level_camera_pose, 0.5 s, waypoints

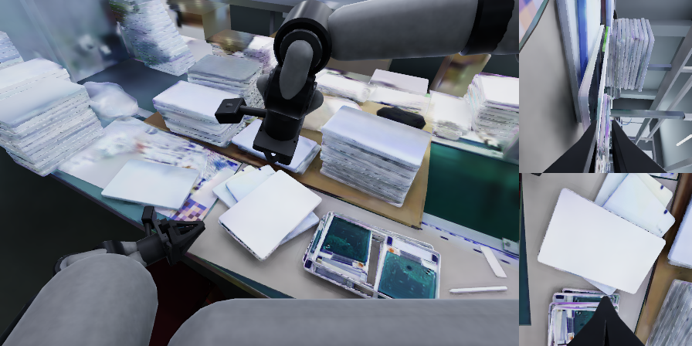R 26 335 368, -12 97 22, 31 -18 93, 0. L -140 524 334, 82 9 56, 6 -100 6, 11. Base. Camera 591, 0 71 70, 100 0 0
R506584342488597522531482593000 L465631334582509556506400506011 B500500500

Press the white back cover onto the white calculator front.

R507595345488596524529481594000
